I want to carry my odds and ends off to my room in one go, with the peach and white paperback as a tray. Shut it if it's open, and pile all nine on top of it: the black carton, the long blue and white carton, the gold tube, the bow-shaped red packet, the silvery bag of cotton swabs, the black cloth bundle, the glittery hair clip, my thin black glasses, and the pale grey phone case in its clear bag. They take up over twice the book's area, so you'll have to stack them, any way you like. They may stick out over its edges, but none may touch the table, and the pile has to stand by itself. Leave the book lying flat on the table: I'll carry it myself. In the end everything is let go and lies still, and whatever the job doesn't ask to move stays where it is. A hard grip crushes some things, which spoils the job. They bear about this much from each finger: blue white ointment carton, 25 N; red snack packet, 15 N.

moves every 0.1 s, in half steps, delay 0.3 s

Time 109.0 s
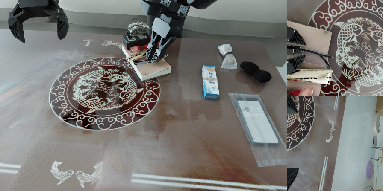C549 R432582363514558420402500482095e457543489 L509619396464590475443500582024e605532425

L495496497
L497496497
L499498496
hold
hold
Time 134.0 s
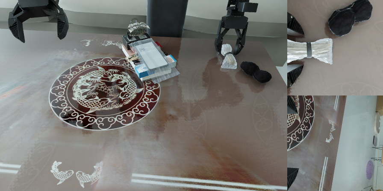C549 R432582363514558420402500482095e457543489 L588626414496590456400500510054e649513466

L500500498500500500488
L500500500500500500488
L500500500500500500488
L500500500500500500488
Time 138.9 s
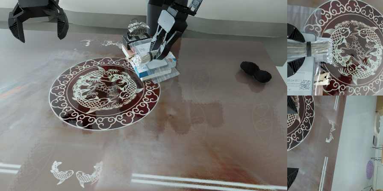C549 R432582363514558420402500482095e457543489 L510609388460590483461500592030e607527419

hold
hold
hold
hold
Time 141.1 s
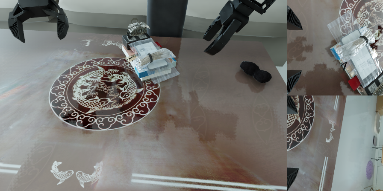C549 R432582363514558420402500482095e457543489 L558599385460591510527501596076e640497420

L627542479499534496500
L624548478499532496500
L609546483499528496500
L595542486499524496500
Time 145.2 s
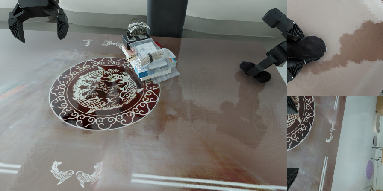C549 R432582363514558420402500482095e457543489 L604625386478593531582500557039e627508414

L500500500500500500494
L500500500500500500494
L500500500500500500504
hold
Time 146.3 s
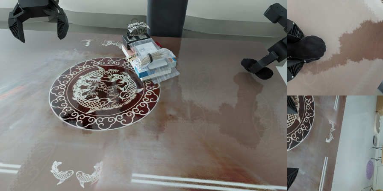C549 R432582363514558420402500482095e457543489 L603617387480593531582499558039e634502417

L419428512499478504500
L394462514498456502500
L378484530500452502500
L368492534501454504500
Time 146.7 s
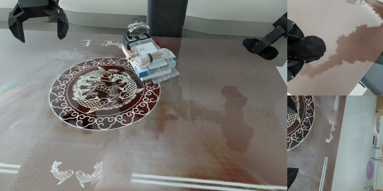C549 R432582363514558420402500482095e457543489 L593597387476593528576499565039e645492424

L369496536500454502500
L366496535500454502500
L365496537500452502500
L366496535500452502500
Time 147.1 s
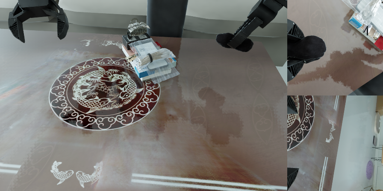C549 R432582363514558420402500482095e457543489 L569596391468593516546500589039e645493425

L366496535503454503500
L366496533501454504500
L367496530500452502500
L366496533503450503500
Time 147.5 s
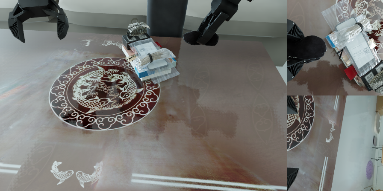C549 R432582363514558420402500482095e457543489 L542596397464593503510500600038e633506420

L381498529503456503500
L398500527505460503500e376592567
L427502521505470503500e415550542
L452504513504480501500
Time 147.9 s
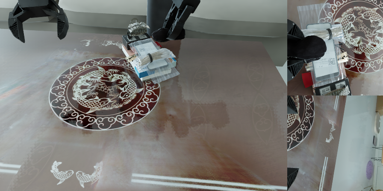C549 R432582363514558420402500482095e457543489 L516595402465593489476503597038e610528424

L479504505502490502500
L491502506
hold
hold
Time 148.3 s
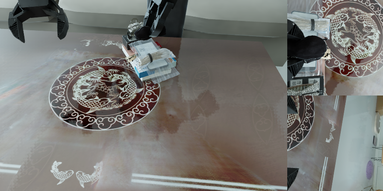C549 R432582363514558420402500482095e457543489 L505595405465593485461500592038e596538431

hold
L500520500
L500536500
L504536499
L502530498e514480470
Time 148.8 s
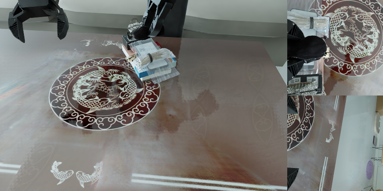C549 R432582363514558420402500482095e457543489 L504597405465592485461500592038e596537431

L502526498e513478466
L506522492
L502514498
L500514498
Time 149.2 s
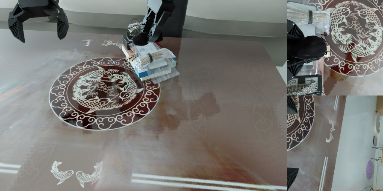C549 R432582363514558420402500482095e457543489 L504604405465592485461500592038e598536428

L502514498e504488481
L503514497e503486479
L505516493
L501510496500500498516
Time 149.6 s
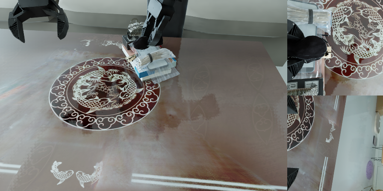C549 R432582363514558420402500482095e457543489 L504607406465592486461499592038e599534426

L502502498500500498516
L500498498500500500513
L500498498500500500505
hold
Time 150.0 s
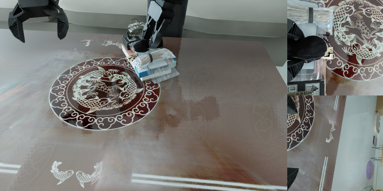C549 R432582363514558420402500482095e457543489 L505609405466593485461500592048e600533425

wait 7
L502480500499498504500
L504462501497496507500
L517446502496494511500
L524436505495492513500
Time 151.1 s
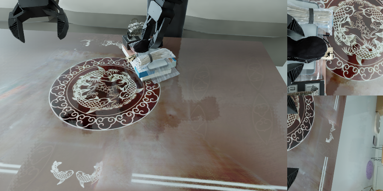C549 R432582363514558420402500482095e457543489 L504607405465592485461500592053e602533425

L549456489494492510500
L566478483495492507500e584468510
L596492470495490507500e604452517
L608494469495492507500
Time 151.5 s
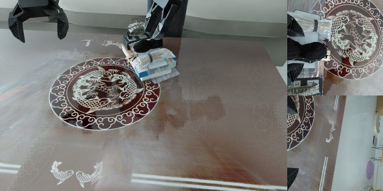C549 R432582363514558420402500482095e457543489 L510596404458589480456500590053e612530428

L619498465495490505500
L616496468495490507500
L619498465495488507500
L618498467495488507500
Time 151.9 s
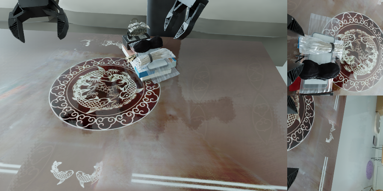C549 R432582363514558420402500482095e457543489 L531594397455586474450500587053e632519433

L620498467497490505500
L620498467497490505500
L605500468495490505500
L591504477497492503500
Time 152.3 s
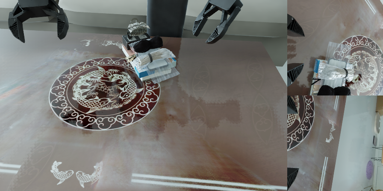C549 R432582363514558420402500482095e457543489 L554593389452582467443500582053e649504441

L565504487498494502500
L547504491
L522504499
L511504502
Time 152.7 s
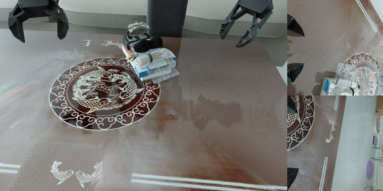C549 R432582363514558420402500482095e457543489 L572592382452579462438500579053e656493447

L503502503
L503502503
hold
hold
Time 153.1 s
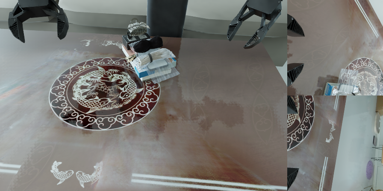C549 R432582363514558420402500482095e457543489 L575592382452579462438500578053e657490448

hold
hold
hold
hold
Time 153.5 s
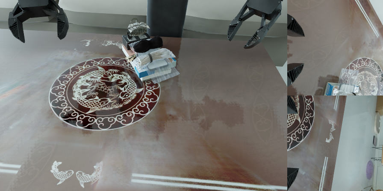C549 R432582363514558420402500482095e457543489 L575592382452579462438500578053e657490448

hold
hold
hold
hold
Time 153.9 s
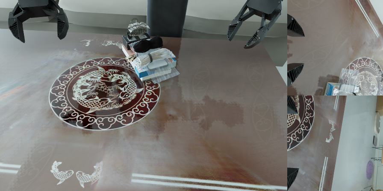C549 R432582363514558420402500482095e457543489 L575592382452579462438500578053e657490448

hold
hold
hold
hold
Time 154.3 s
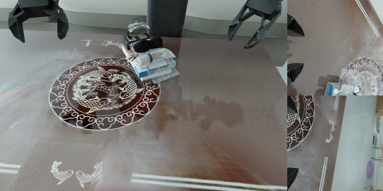C549 R432582363514558420402500482095e457543489 L575592382452579462438500578053e657490448

done
